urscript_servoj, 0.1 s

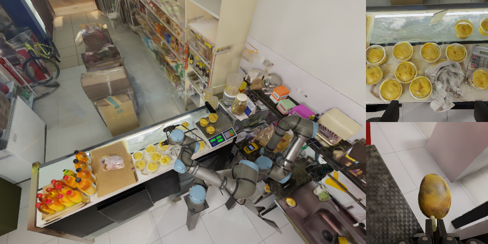R joints -148 -133 -152 -29 86 -212, -91 -444 -151, -44 57 -69, 50 79 34, 9. L joints -46 -54 -111 -85 73 40, 373 364 425, 48 1 -88, 1 -100 -1, 88. Camera -321 567 1529, 58 -26 -77, -41 -91 0
servoj([-2.5784, -2.3215, -2.6564, -0.5128, 1.5037, -3.7027]) # right
rq_move(230) # right
servoj([-0.8047, -0.9382, -1.9296, -1.4751, 1.2691, 0.6915]) # left
rq_move(0) # left

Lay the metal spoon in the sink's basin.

servoj([-2.5987, -2.3242, -2.6767, -0.4898, 1.4894, -3.7174]) # right
rq_move(255) # right
